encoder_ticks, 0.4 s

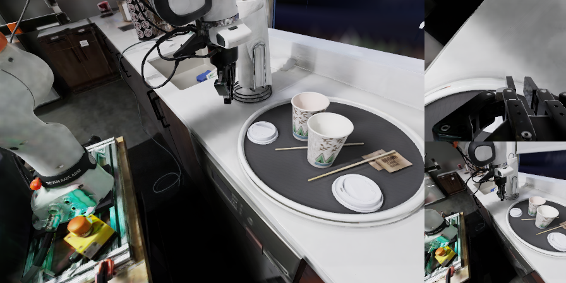R joints -18 -4 14 -141 3 140 36, 474 -25 124, 1 2 -100, 68 73 2, 19. Camera 253 -518 447, 21 72 -67, 90 -41 -15
1845,2007,2213,442,2083,3636,2463,19

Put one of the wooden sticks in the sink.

1779,2110,2136,533,2020,3712,2232,19
